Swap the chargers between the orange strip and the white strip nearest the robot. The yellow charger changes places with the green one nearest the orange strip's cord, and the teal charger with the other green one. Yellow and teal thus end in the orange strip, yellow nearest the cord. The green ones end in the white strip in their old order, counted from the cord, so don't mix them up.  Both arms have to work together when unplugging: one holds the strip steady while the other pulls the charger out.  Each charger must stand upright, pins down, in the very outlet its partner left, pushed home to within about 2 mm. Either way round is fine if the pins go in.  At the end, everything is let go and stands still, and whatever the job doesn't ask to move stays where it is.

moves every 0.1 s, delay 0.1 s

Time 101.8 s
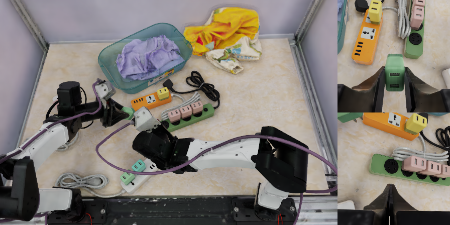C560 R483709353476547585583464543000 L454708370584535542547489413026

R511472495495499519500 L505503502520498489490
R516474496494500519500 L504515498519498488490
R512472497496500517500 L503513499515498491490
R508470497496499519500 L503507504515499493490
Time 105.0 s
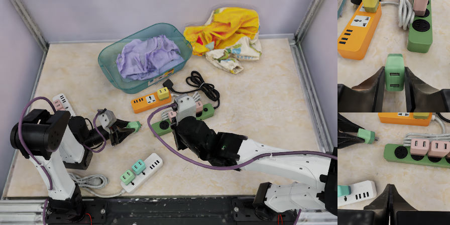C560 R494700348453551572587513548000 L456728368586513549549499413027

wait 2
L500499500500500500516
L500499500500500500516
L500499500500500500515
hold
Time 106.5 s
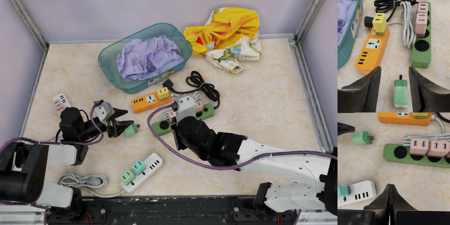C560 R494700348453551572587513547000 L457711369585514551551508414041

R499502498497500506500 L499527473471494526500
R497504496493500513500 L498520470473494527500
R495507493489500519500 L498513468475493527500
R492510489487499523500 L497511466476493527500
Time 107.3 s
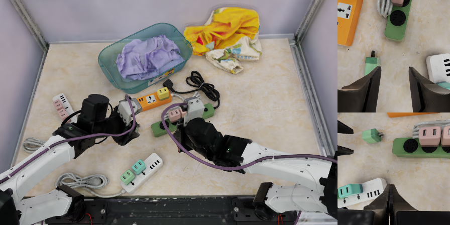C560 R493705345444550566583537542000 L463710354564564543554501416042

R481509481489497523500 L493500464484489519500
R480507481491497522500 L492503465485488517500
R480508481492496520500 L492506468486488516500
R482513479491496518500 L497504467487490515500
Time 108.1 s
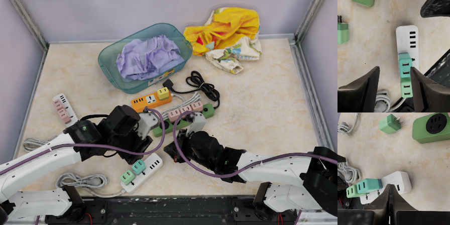C560 R486713339432542559569564534000 L465707335542585532563499422045

R489510486496495508500 L499508489496494505500
R491512485496495506500 L500508489497495505500
R492510485497495506500 L499508491497495504500
R492508485497495507500 L498509491497495505500
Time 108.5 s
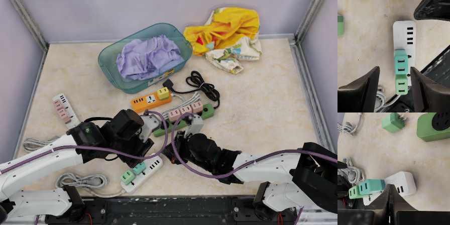C560 R483715338430541558566567533000 L465708332538587532566499425045

R492509485497496506500 L498510491497496505500
R494508486497496506500 L497511491497496505500
R495505487497496505500 L496510493497497505500
R498503489498497505500 L495509495497497505500
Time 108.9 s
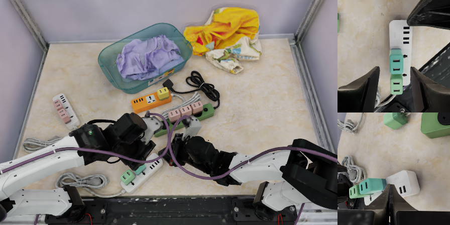C560 R481717337428540557564569533000 L466709330538587532568498426045

R499503489498497504500 L494509496498498505500
R500504489498496503500 L494509495498499505500
R501505489498496502500 L494508496498499505500
R501505490498497501500 L495508496498500505500
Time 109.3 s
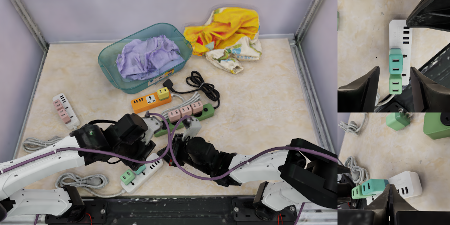C560 R481717337427538557563571533000 L466709330536587532569498427045

R499502493499498501500 L495507497498499504500
R498499496 L497504498
R499498499 L498501499
hold
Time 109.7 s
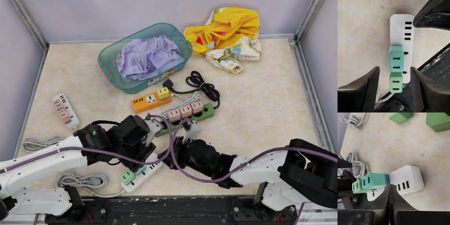C560 R481718334425538554561572533000 L465711329533589531569500428045

hold
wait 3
R486502503500502502500
R472503505501504504500
R469503506502505504500
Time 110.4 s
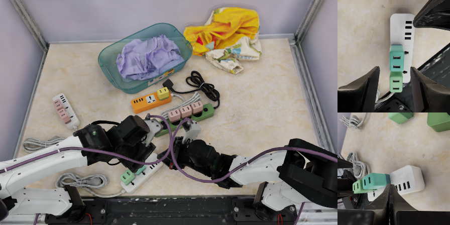C560 R481718334425538554560572533000 L465711329532589531570500428045

R471500509503504505500 L502510500
R477491512504504508500 L503518500500501499500
R482489513504503508500 L504519501
R487495510503503505500 L508516503502502497500
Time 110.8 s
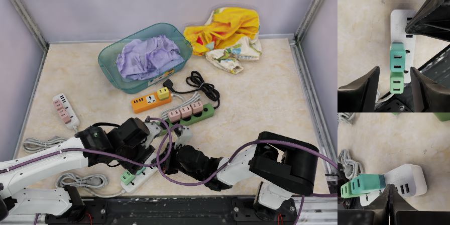C560 R475727333426541554563571532000 L463715328530591530570500428045

R490496508502502504500 L512512505502502496500
R492498508502502503500 L512511505502502496500
R493498507502502502500 L511509505502501497500
R495498507502502501500 L510507504502501497500
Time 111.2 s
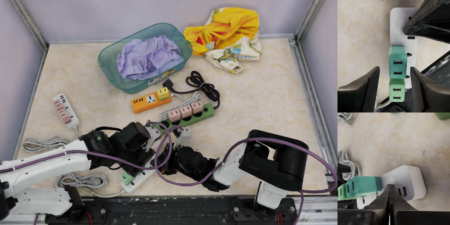C560 R474728333426540554562572532000 L463720328530591530570500428045

R498501506501502499500 L510506504502501497500
R500504506 L509506503502502497500
R502506506500502497500 L508506504502501497500
R503508505500502496500 L508506504502501497500
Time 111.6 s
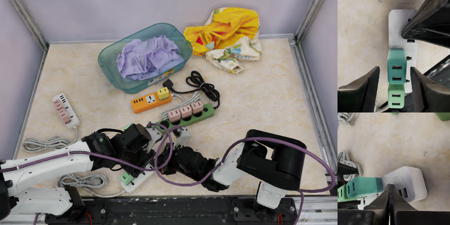C560 R473728333426539554561572532000 L464722328531590530569500428045

R503508504500502496500 L508503504502501498500
R502508503500501496500 L508501504501501498500
R503508504500502496500 L507499504
R503508504500502496500 L507498503502501498500
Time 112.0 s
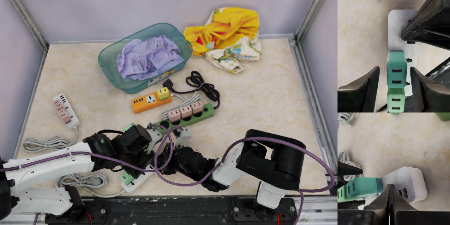C560 R473728333425539554561572532000 L464724328531590530569500428045

R503508504500502496500 L507498503502501497500
R503508504500502496500 L507498503502501497500
R503508504500502496500 L506498503
R502507503500501496500 L504499502
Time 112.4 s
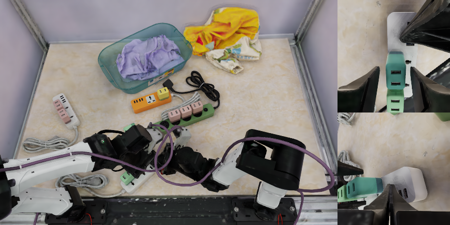C560 R473728333425539554561572532000 L465724329532590531569500428045

R502507503500501496500 L502499501
R503507502500501496500
R503507501500501496500
R504507500499500496500
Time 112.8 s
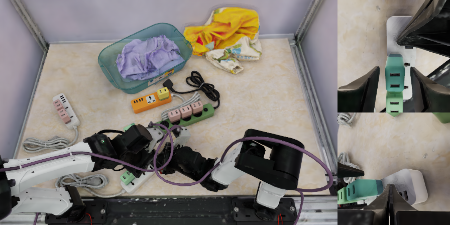C560 R473728334426539555561572532000 L466723329533589531569499428045

R504507500499500496500
R504507500499500497500
R504507499
R504506499
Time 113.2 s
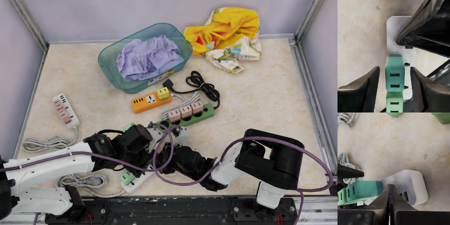C560 R473728334426539555562572532000 L466723329533589531569500428046

R504505499
R504505499
R504505499
R504505499
R504505499
R504505499
R504505499
R503505499
R503505499
R503505499
R506509499499500496500 L500501499499500500487
R509513499498500495500 L500501499499500501487
R509513499498500495500 L500501499499500501460
R509512499499500495500 L500501499499500500466
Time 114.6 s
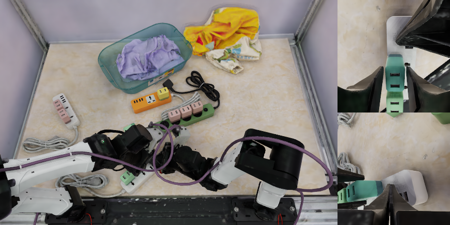C560 R473728334426539555562572532000 L466723329533589531569500427034

R509512499499500495500 L500500500500500500474
R509512499499500495500 L500500500500500500474
R509512498499500495500 L500500500500500500474
R509512498499500495500 L501497501504500496490
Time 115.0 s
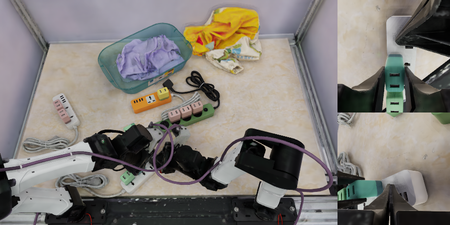C560 R473728334426539554561572532000 L466724329533589531569500427026

R508512498499501494500 L503494503508499492490
R508512498499501495500 L501493501510499490490
R509512498499501495500 L499492500511500489490
R508512498499501494500 L497490498507500493490
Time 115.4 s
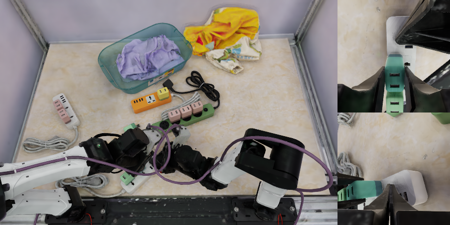C560 R473728334426539554561572532000 L466723329537586534568500427026

R508512498499501494500 L494489497503500497490
R508512499499501495500 L493485496497500503490
R508512499499501495500 L491480495493500508490
R508512498499501495500 L494477497493499508490
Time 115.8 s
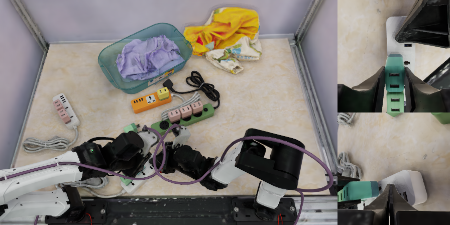C560 R473728334426540554562572532000 L465721328541583538568500426026

R508512499499501495500 L497480500494499506490
R508512499499501495500 L499483501496499504490
R508512499499501495500 L500484503498498502490
R508512498499501495500 L502484505
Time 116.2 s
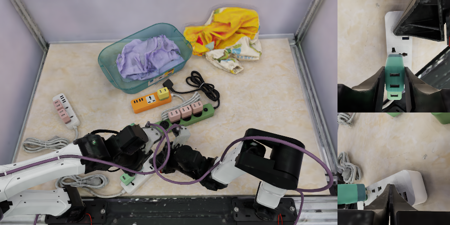C560 R473728334426540554562572532000 L465716327535588532567500426026

R508512498499501495500 L502484506
R508512498499501495500 L503484507
R508512499499501495500 L504483507500498498490
R508512499499501495500 L504485507
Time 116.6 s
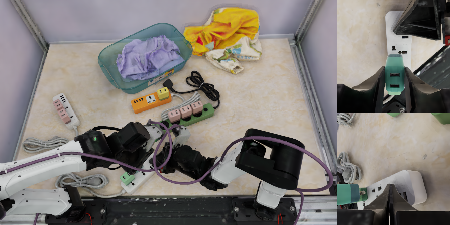C560 R473728334426540554562572532000 L465714327534589531567501425026

R508512498499501495500 L503488506
R508512498499501495500 L503490506
R508512499499501495500 L502491505
R508512499499501495500 L503491506
